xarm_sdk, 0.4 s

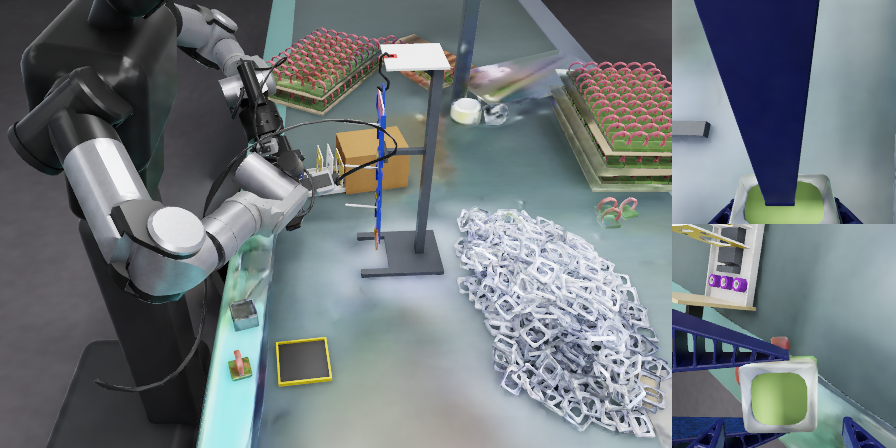R 301 5 181, 10 76 -65, 30 -64 -70, 57. L 300 36 160, 31 -66 -69, -94 -14 -30, 44. Camera 384 -1032 962, 1 78 -63, 100 -2 -1
right.set_servo_cartesian([300.6, 4.7, 180.6, -132.6, -17.1, 7.6])
right.set_gripper_position(471)
left.set_servo_cartesian([299.5, 35.6, 159.7, -156.6, -41.6, -97.5])
left.set_gripper_position(364)

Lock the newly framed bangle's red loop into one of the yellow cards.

right.set_servo_cartesian([301.5, 16.4, 171.4, -131.5, -16.7, 7.2])
left.set_servo_cartesian([299.5, 35.6, 159.7, -156.6, -41.6, -97.4])
left.set_gripper_position(259)
